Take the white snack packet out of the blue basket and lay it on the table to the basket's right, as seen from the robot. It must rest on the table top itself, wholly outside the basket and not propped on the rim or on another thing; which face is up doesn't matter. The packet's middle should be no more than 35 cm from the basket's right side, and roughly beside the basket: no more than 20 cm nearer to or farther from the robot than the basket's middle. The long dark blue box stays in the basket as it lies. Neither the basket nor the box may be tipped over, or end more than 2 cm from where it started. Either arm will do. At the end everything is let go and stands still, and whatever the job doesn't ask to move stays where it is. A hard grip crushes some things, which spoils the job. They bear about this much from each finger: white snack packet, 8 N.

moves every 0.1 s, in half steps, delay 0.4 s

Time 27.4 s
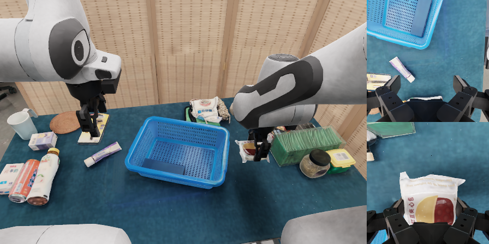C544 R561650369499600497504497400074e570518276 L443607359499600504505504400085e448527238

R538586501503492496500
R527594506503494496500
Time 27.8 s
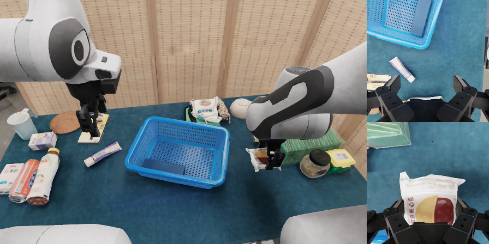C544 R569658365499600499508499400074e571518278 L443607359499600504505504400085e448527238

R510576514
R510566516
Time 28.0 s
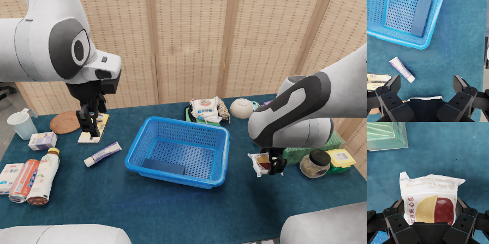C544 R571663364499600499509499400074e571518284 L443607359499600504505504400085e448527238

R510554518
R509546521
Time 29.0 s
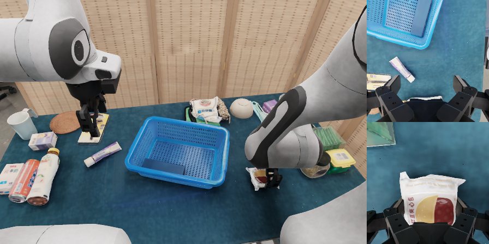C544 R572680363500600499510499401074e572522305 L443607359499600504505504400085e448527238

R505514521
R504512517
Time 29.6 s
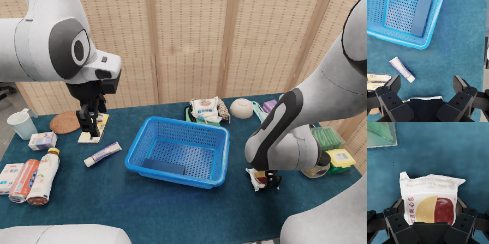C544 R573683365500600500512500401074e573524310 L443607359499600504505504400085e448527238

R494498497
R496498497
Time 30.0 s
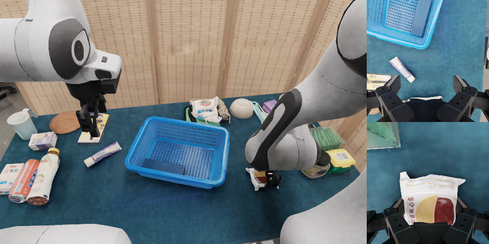C544 R573684366500600500511500401074e573524312 L443607359499600504505504400085e448527238

hold
hold
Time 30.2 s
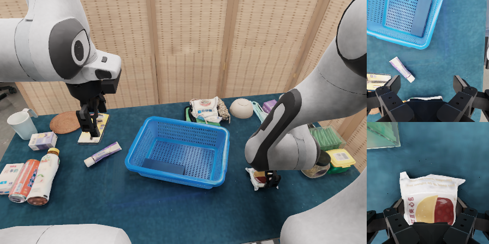C544 R573684366500600500511500401074e573524312 L443607359499600504505504400085e448527238

hold
hold
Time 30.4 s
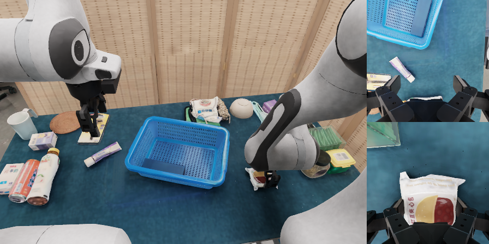C544 R573684366500600500511500401074e573524312 L443607359499600504505504400085e448527238

hold
hold
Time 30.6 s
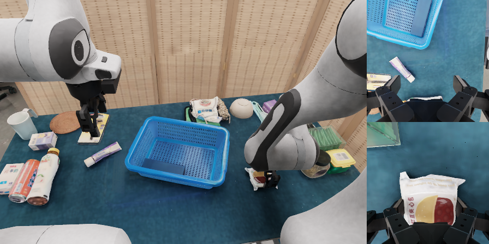C544 R573684366500600500511500401074e572524312 L443607359499600504505504400085e448527238

hold
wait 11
R502496502500500500511
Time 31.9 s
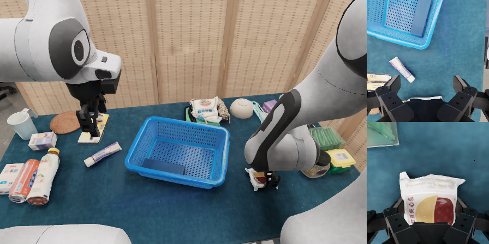C544 R573684365500600500511500401074e572524311 L443607359499600504505504400085e448527238

R502496500500500500511
R502488500498500502509
R500482498
R501456496
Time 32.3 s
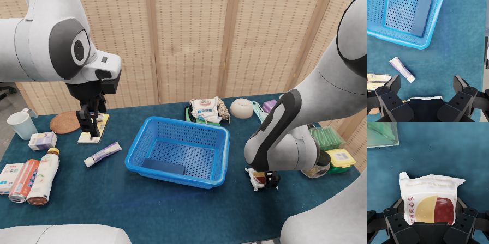C544 R573683366500600501511500401081e572524311 L443607359499600504505504400085e448527238

R501432494
R501396494
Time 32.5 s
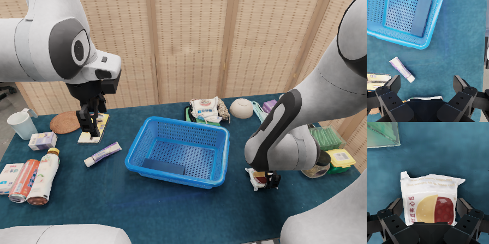C544 R573683366500600501511501401085e572524310 L443607359499600504505504400085e448527238

R499370494
R499360492
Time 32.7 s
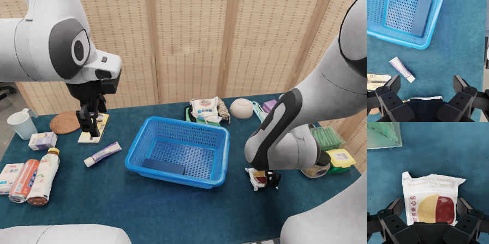C544 R573682366500600501510501401085e572523308 L443607359499600504505504400085e448527238

R500360488
R500402486
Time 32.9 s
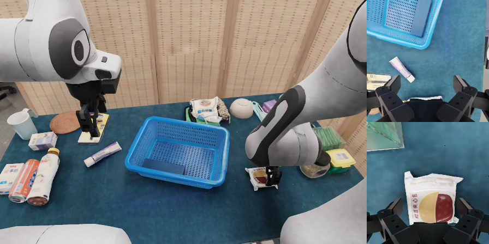C544 R573674367500600500510500400085e572521300 L443607359499600504505504400085e448527238

R500442486
R498480486
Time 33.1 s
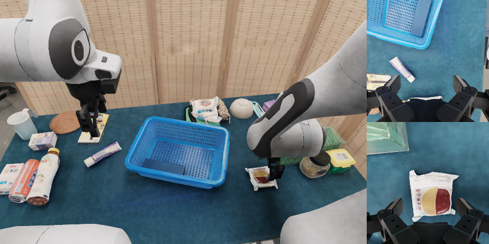C544 R573667367501600500509500400085e572519291 L443607359499600504505504400085e448527238

R498500486496496501500
R498508488494496501500
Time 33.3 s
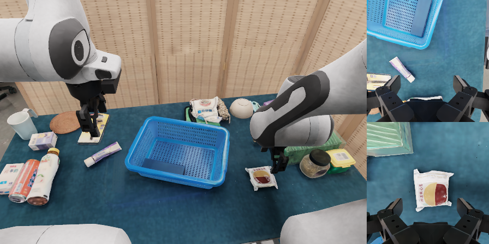C544 R573657367501600501509501400085e572518280 L443607359499600504505504400085e448527238

R499506492496496501500
R501504496
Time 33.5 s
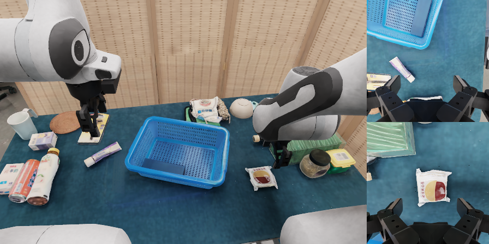C544 R573654367501600502509502400085e572518275 L443607359499600504505504400085e448527238

hold
hold
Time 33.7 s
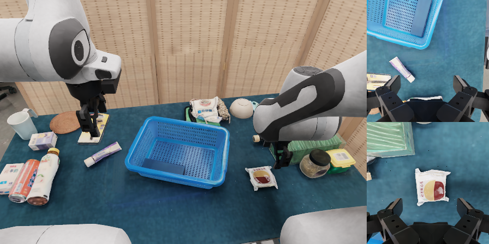C544 R573654366501600502510502400085e572518274 L443607359499600504505504400085e448527238

hold
hold
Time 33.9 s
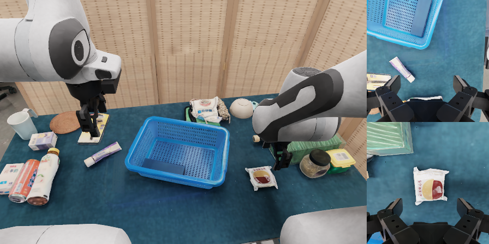C544 R572655366500600501511501401085e571518274 L443607359499600504505504400085e448527238

hold
hold
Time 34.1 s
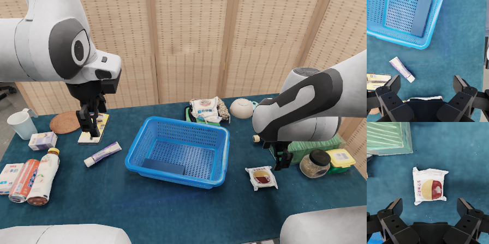C544 R573655365500600500511500401085e571518274 L443607359499600504505504400085e448527238

hold
R499498504
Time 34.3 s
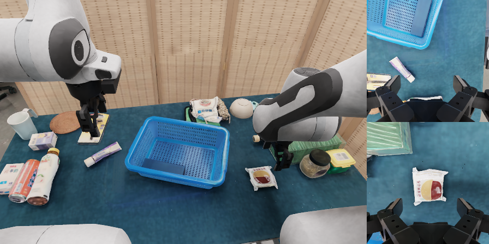C544 R573655365500600500511500401085e571518274 L443607359499600504505504400085e448527238

R499498504
hold
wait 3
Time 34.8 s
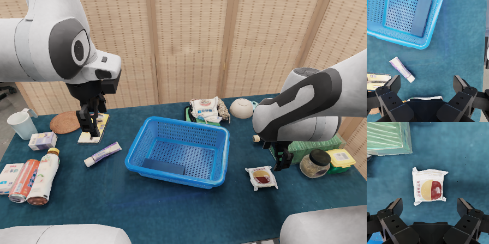C544 R573655365500600500511500401085e571518275 L443607359499600504505504400085e448527238

hold
hold
